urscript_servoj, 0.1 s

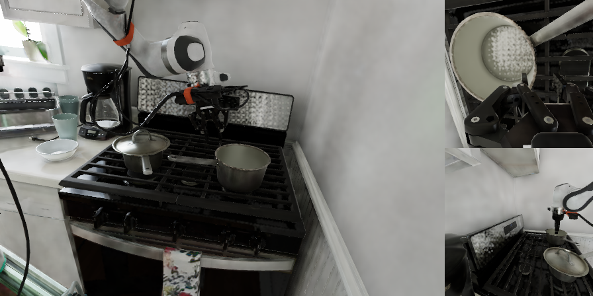R joints -55 15 32 -113 -30 133 -16, 565 -300 181, 5 -27 -96, -19 94 -28, 42. Camera -107 -603 480, 85 34 -41, 41 -91 10
servoj([-0.9587, 0.2591, 0.5669, -1.9726, -0.5176, 2.3222, -0.2795])
rq_move(132)

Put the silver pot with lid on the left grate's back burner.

servoj([-0.9573, 0.2640, 0.5641, -1.9734, -0.5218, 2.3258, -0.2761])
rq_move(134)
